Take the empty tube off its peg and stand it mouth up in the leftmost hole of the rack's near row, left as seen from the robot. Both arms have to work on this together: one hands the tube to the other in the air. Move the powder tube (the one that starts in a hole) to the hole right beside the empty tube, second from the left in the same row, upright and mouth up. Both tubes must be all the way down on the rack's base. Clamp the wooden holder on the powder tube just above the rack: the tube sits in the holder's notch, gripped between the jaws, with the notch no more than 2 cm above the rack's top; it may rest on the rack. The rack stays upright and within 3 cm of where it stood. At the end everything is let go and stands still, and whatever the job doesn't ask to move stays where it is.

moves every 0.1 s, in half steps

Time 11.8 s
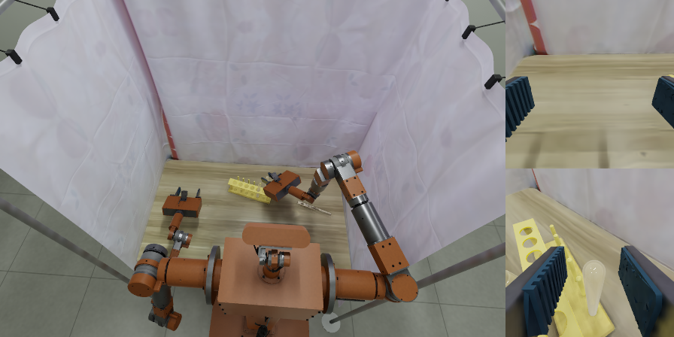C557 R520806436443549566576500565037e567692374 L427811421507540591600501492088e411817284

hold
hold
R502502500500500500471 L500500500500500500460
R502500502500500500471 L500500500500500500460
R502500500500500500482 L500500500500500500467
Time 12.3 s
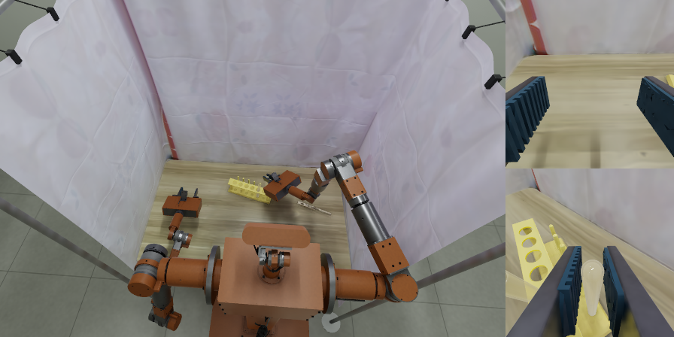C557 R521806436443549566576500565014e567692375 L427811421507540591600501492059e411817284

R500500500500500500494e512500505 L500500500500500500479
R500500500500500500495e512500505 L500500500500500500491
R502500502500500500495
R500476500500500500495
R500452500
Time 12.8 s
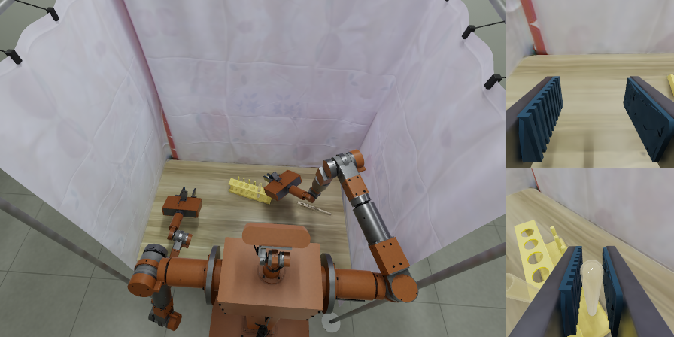C557 R521805436443550566576500565013e568690375 L427811421507540591600501492045e411817284

R500436502 L508496505495500490500
R500432502 L517490511489502481500
R500428504e529436480 L524478520484504471500e467504575
R500424504e532434478 L530474524481502465500
R497428508499508514490 L534468528481502461500
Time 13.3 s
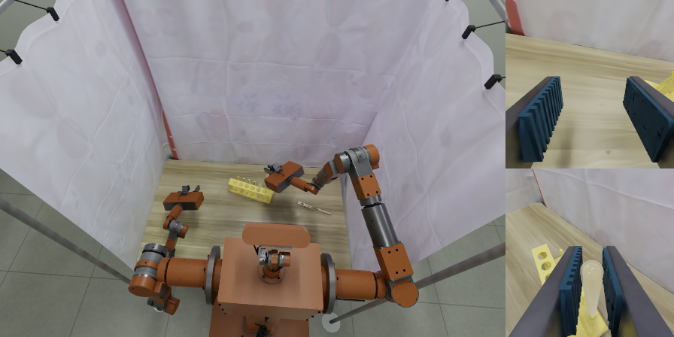C557 R521787436443550566576500565013e572674369 L432810424518550585597479492045e407818298

R491436511496514526490 L536468529479504457500e469492599
R489466511495520534504 L532466532477504458500e469486597
R487486515495524540500 L532468530477504458500
R487500511491524541490 L534466530479502457500
R487500513491526543490 L534468530477502460500
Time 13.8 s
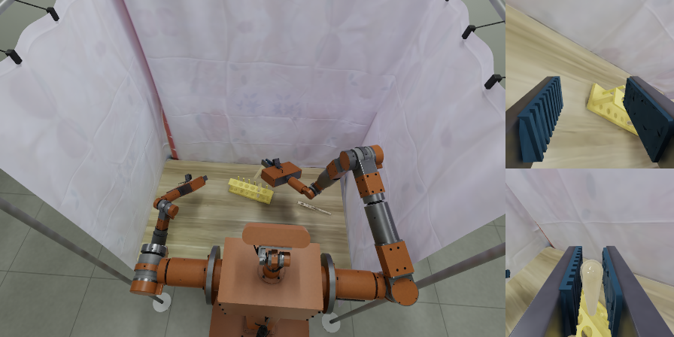C557 R518777440443533575582530549013e578677372 L443802431544555571579438498045e402815322

R487498513491524543504 L534470530477504458500
R487500511491524543500 L534470530477502458500
R487498513493526543490 L532470530477502458500
R487500511493524543490 L534470530477504458500
R487500511491524543504 L534472528475504458500
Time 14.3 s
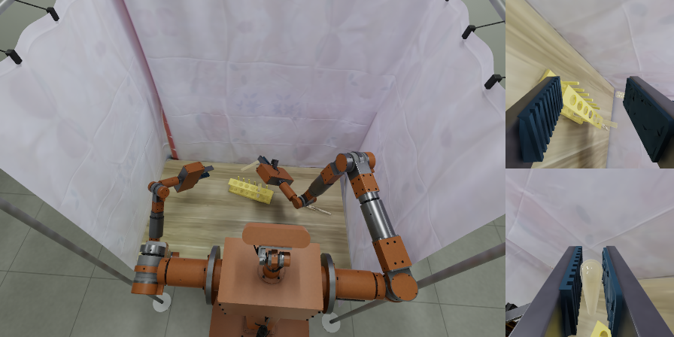C557 R514775444454515588568569524013e580693380 L454794439570545555544412516045e404811338

R487498513491524543500 L536470527477502458500
R487498513493524543490 L536472527477502458500
R487500513493524541490 L536472527475504456500
R487500511493520535504 L534470530475504456500
R491500509492518531500 L536472527475502458500
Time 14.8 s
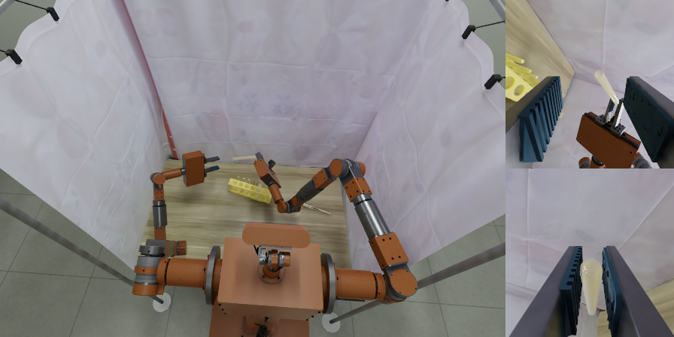C557 R511774448469507595544590508013e579706383 L463788445586526544510407536045e410809346

R495498508496514524490 L546474531477502460500
R494498506497510518490 L557478534479504461500
R498500504497506510504 L562488532488502479500
L564498531495500492500
R502500502500500500490 L554500522
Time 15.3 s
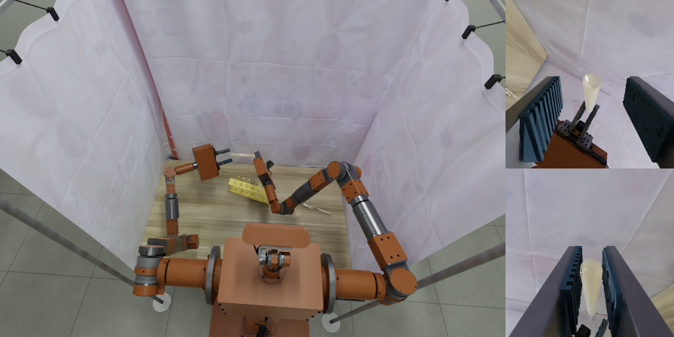C557 R510774449476506597531595502013e578710384 L479784454591509540486414550045e423807353

L539502515
R502500502500502500504 L521502509
L504500502
R500500502500500500490
hold
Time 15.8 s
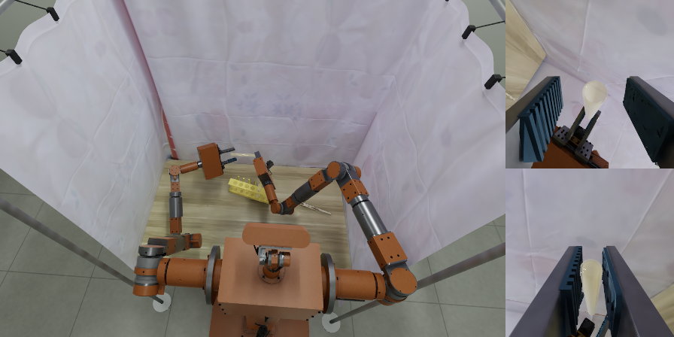C557 R510774449476506597530595502013e578711384 L483784456591509540486415550045e426806354

R500500500500500500504
hold
R500500500500500500490 L502500502502500500463
L502502506500500500463
R500500500500500500504 L500502504500500500474
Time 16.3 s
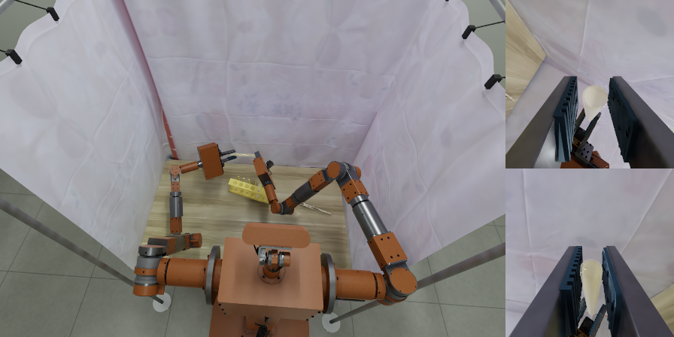C557 R510774449476506597530595502013e578711384 L483784456591508540486414549017e426806354

L500500502502500500487
R500500500500500500490 L500500500500500500495
L500500500500500500495
R500500500500500500504 L500500500500500500495
hold
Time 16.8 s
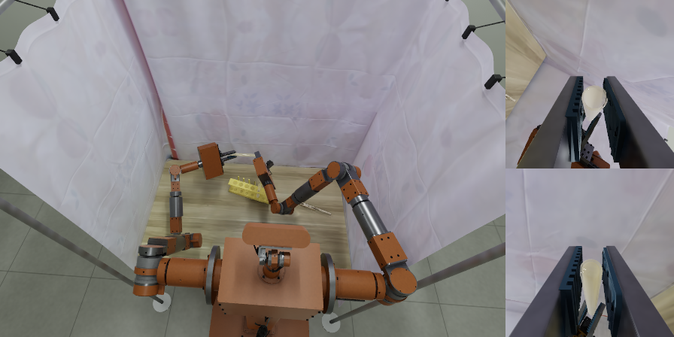C557 R510774449476506597531595502013e578711384 L483784456591508540486414549013e426806354

R500500500500500500531
R500500500500500500531
R500500500500500500522
R500500500500500500509
hold
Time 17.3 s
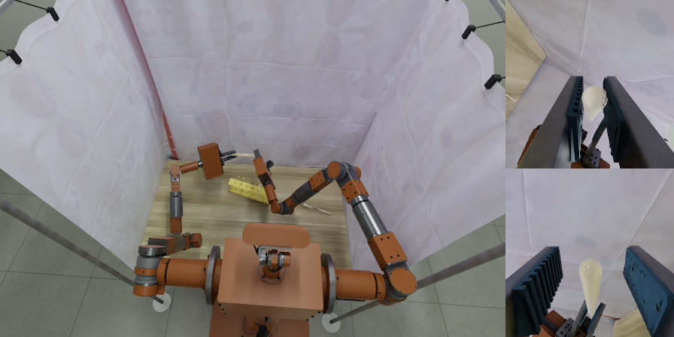C557 R510774449476506597531595502044e579710384 L483784456591508540486414549013e426806354

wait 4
R517496485
R536490467
R555490454501496492500 L500500498505502510490
R566494443501492484500 L500498494509504517490
R553512460502486470500 L499496490516506527504
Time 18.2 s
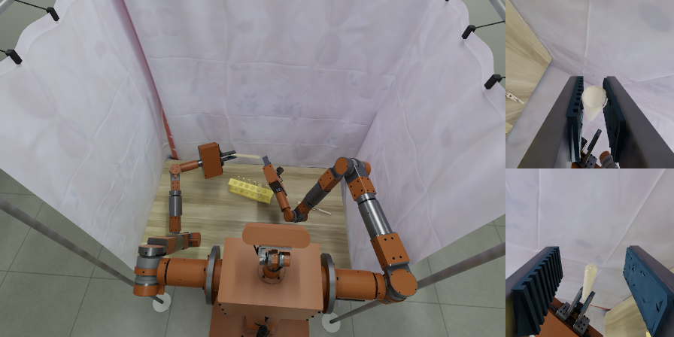C557 R521773438472508596539592504044e584705384 L484784455591515539495411546013e424805356

R534530477503480458500 L501496486521506535500
R529532482505480456500 L499494484523506538490
R529530482505480458500 L499496484523508540490
R529532482505478458500 L499494484523508540504
R529532482505478456500 L499494484523508540500
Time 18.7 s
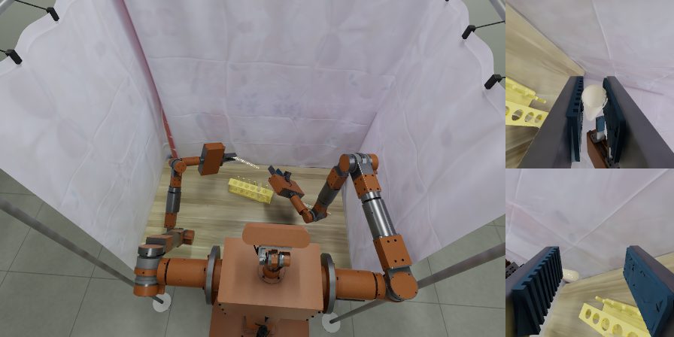C557 R529782433459517590568571517044e585697383 L483784452584538539529408528013e418802360

R529532482505478456500 L499494484523510542490
R527532480505478456500 L499494484525510542490
R529530480505480456500 L499494484525508540504
R529530482507478457500 L499494484523508540500
R529532482505476458500 L499494484523508540490
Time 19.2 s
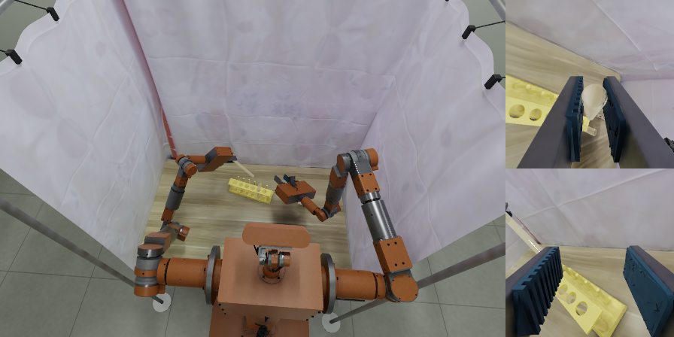C557 R537792426451535580586533539044e579689378 L483783447565562544568427502013e413796367

R531534482503478456500 L499494484523508540490
R539534481499476458500 L499494484523510542504
R545538481493474460500 L499492484525510542500
R555538484487472463500 L499494484525508540490
R559538484483470465500 L501498484523508540490
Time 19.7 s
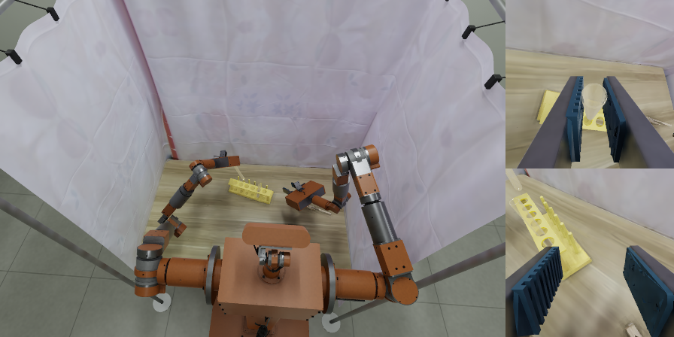C557 R547803420449557564581506559044e576682374 L482782443544572555589457485013e412791373

R565534487482472467500 L501502486521508539504
R567536487480472469500 L501504486521508537500
R567536489480472469500 L501504488516508531490
R567538487478472470500 L501504488514506527490
R563536487480472471500 L499504492511504519504
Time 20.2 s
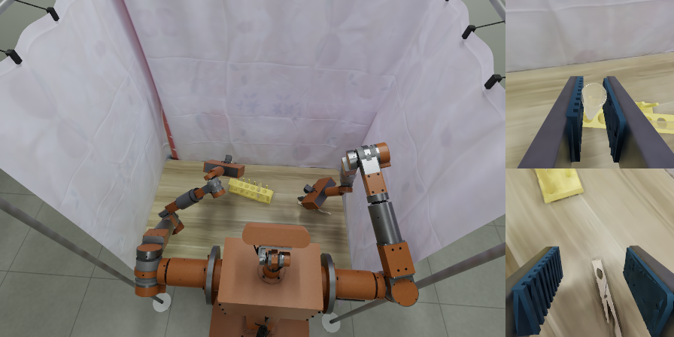C557 R567815415458585533559498581044e581678373 L481783439523572566596494474013e413787377

R563536487480474471500e468522500 L502504494507504514500
R555534488482476473500e456530499 L500502498505502508490
R545530489484478477500 Le519514491
R535524489487484483500 L500500500500500500504e523518488
R528520494491486487500
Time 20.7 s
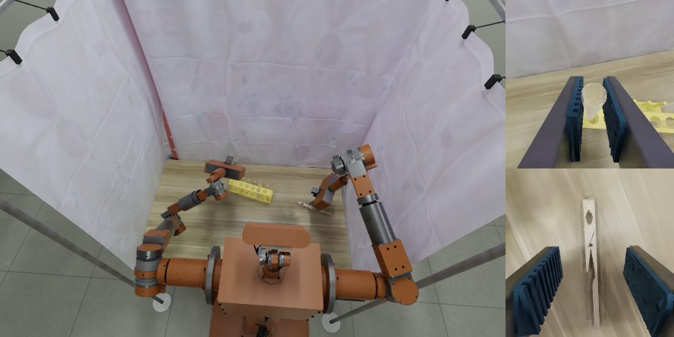C557 R581822412473596512542500591044e573684374 L481783439520570568596499473013e415788377

R516510497495492492500 L500500498500502500490
R504502500
L500500500500500500504
hold
L500500500500500500490
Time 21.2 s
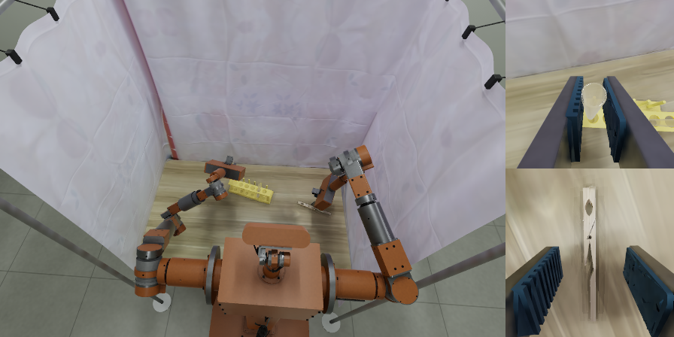C557 R582823411475596510540501592044e572686374 L481783439520571568596499472013e415788376

L502510500
L504522502498500498504
L504526500
L502526500498500498490
L502534500e506528471
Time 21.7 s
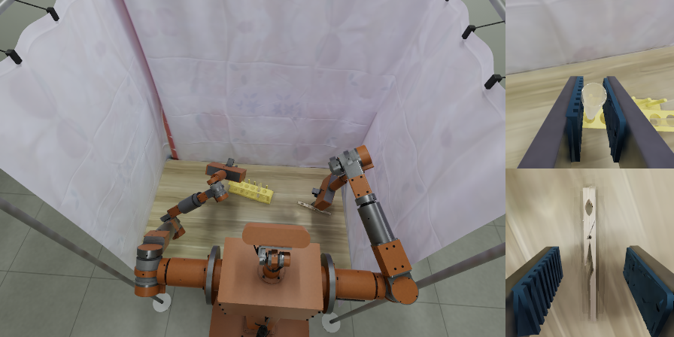C557 R582823411475596510540501592044e572686374 L482787439522571567596497471013e414791374

L500544500500500500504e507534465
L500552498
L496556498498500498490
L494556498
L494554498498498498504e493530460
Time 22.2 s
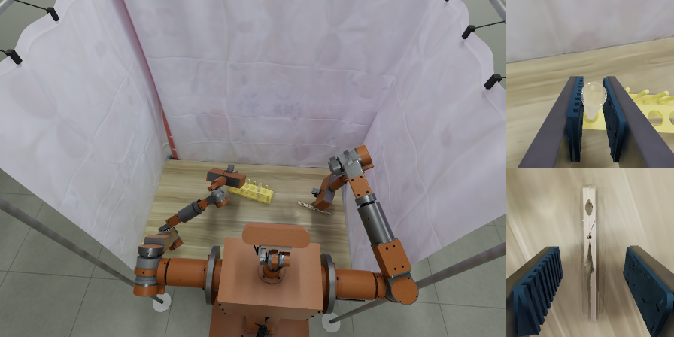C557 R582823411475596510540501592044e572686374 L482802439523571567596496472013e411799364

L496542500e500526466
L498534498498500498490
L498524498
L496520500498500498504
L498512500
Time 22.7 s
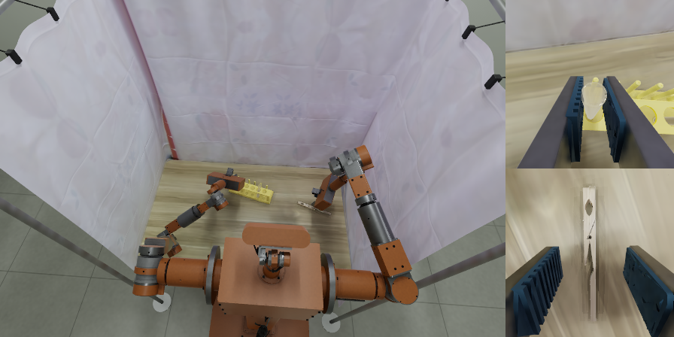C557 R582823411475596510540501592044e572686374 L481809440524571566596494472013e410803358

L498504500500500500490
hold
L500500500500500500504
hold
R500500500500500500492 L500500500500500500535
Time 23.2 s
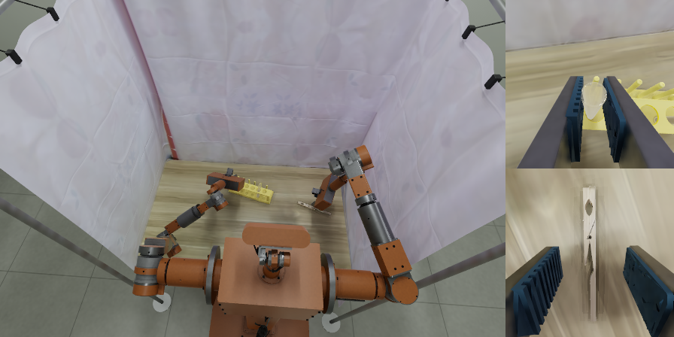C557 R582823411475596510540501592042e572686374 L481809440524571566596494472018e410803358

R500500500500500500492 L500500500500500500535
L502500500500500500525
L500500500500500500513
hold
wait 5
L495480486
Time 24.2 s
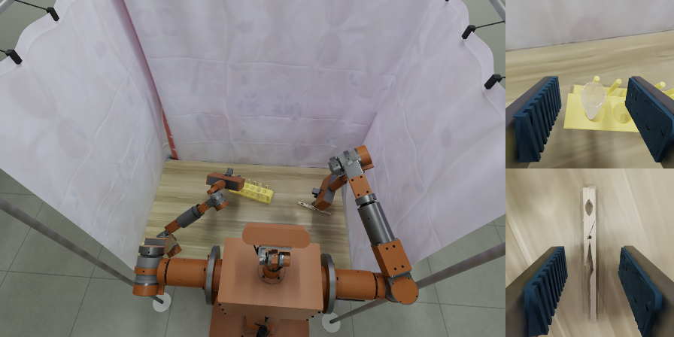C557 R582823411475596510540501592037e572686374 L480809439524571566596494472047e410803358

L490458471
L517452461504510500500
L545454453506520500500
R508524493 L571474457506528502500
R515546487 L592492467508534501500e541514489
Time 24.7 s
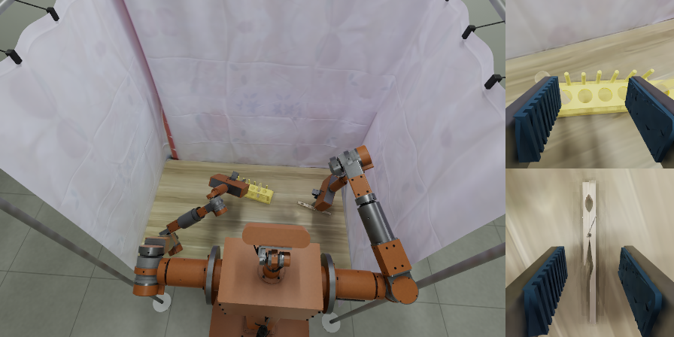C557 R583826411475596511539500592037e573688375 L491799428534569564590496456047e413802360

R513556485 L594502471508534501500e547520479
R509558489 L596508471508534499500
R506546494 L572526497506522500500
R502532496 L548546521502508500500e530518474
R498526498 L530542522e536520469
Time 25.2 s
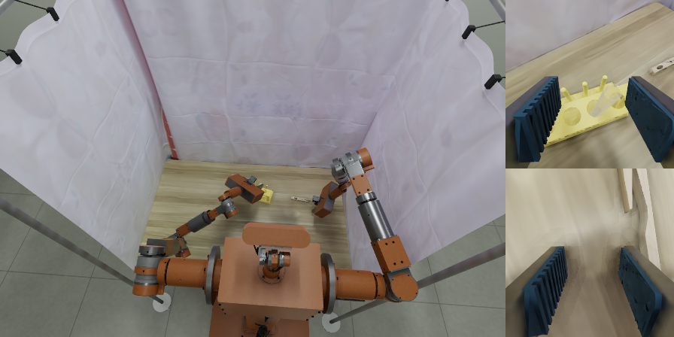C557 R585838409475596510540500592037e577696380 L510805427547565559578500438047e421806356

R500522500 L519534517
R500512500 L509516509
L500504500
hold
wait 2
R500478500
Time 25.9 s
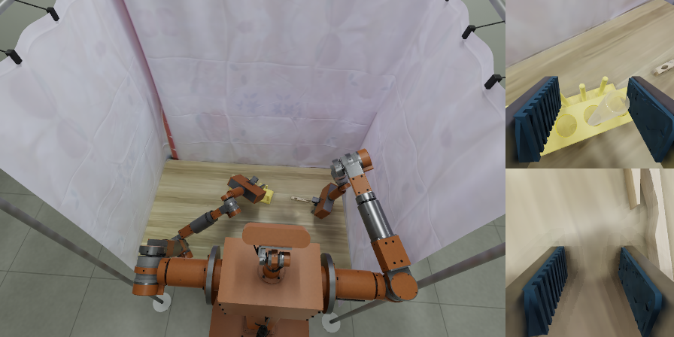C557 R585840408475596510540501592037e577698380 L513809429547566559578499438047e423807354

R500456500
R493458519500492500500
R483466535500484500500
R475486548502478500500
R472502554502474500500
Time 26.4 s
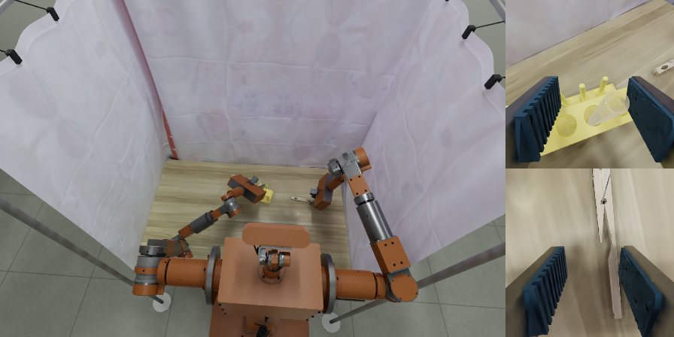C557 R581832417473596507527500596037e574695378 L513809429547566559578499438047e423807354

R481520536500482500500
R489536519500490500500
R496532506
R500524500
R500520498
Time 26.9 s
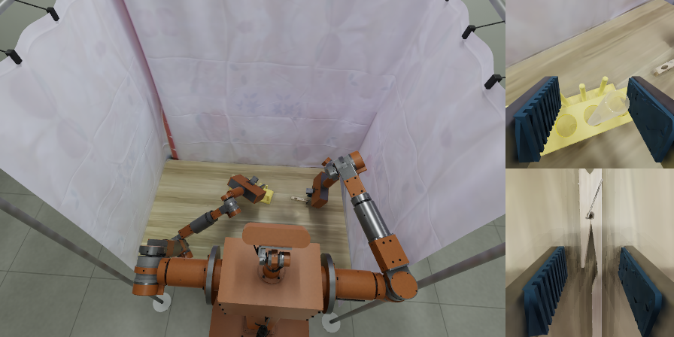C557 R578839421473596505520500598037e574703380 L513809429547566559578499438047e423807354

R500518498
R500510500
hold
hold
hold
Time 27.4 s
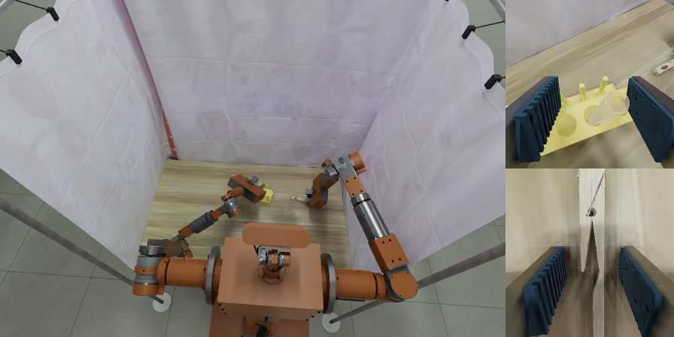C557 R578841421473596505519501598037e574704381 L513809429547566559578499438047e423807354

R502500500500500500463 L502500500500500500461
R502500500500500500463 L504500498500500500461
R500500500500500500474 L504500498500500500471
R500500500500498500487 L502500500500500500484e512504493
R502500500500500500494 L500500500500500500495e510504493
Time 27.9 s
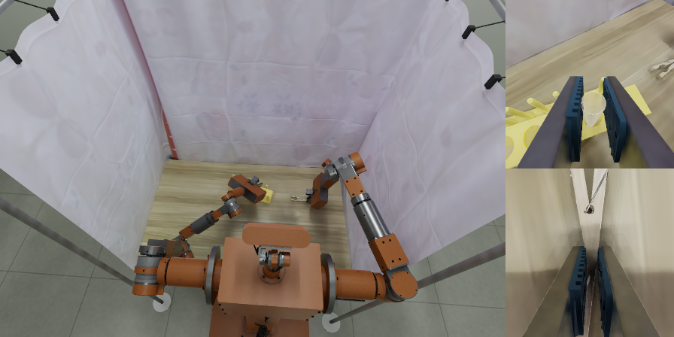C557 R578841421473596505519500598007e574704381 L513809429547565559578499438013e425807354

R500500500500500500494 L500500500498500500495
R500500500500500500494 L500476500500500500495
L500450500
R500474500 L502434500
R500450500 L502428502e546480529
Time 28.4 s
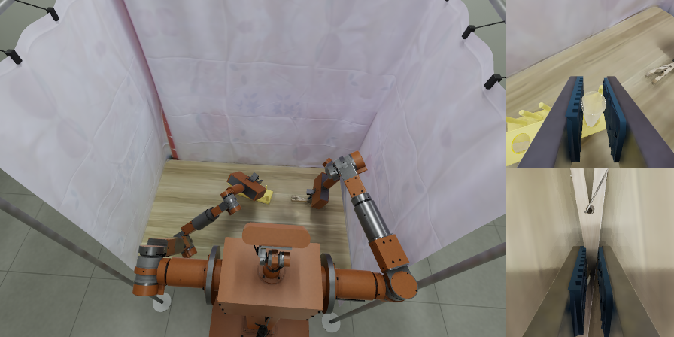C557 R579839420473596504520501598007e574703380 L512801428546566559579500438013e427805357

R477440514500496500494 L502422502e552476530
R457440521500492500494 L504418502
R442460528502492500494 L536426505500508500490
R434482531502492500494 L569436507500516500490
R446492524500492500494 L593474509500520502504
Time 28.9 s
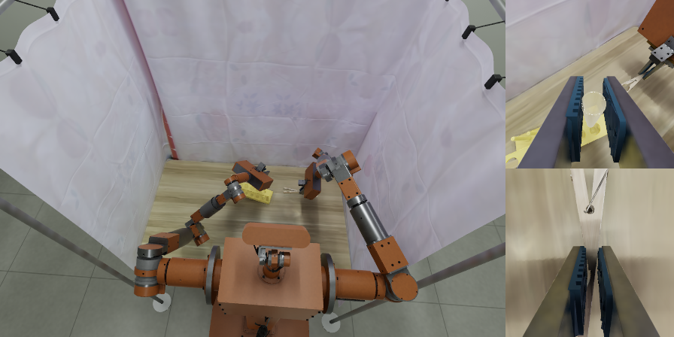C557 R566826427473596503513500599007e566697376 L523781430551566555574500432013e441795368

R459496517500494500494 L609508510498524502500
R478500508 L593528507496522502490
R496500502e510494503 L575532509498516500490e537496491
Re516492505 L554530504500512500504e531502486
L538524499500508500500
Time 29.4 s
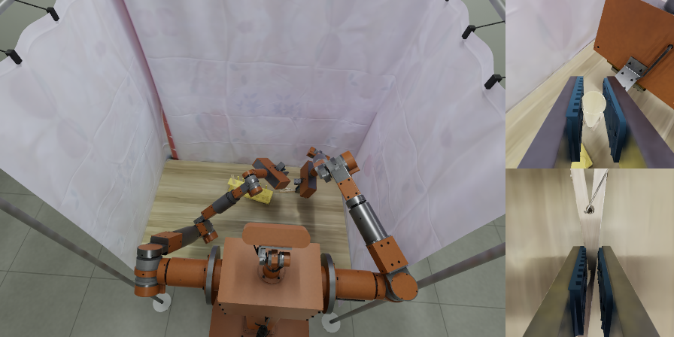C557 R562827428473596502511501599007e566698376 L544788432559567546562500421013e450791370

L518514501498504502490
L504502500
L500498500500500500504
hold
L502500498500502500490
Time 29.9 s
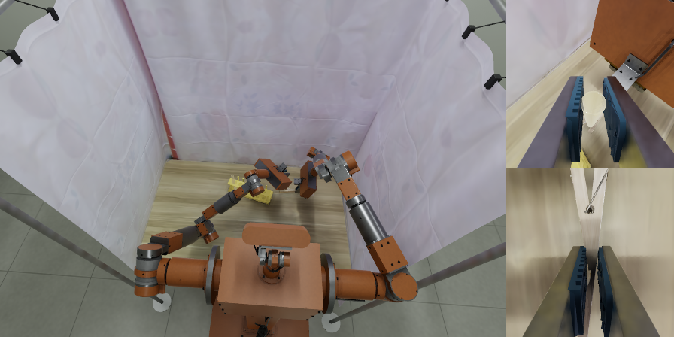C557 R562827428473596502511501599007e566698376 L545790432559568544561499421013e451791369

hold
L500500500500500500504
R492494499
R484490497 L500500500500500500490
R486484497
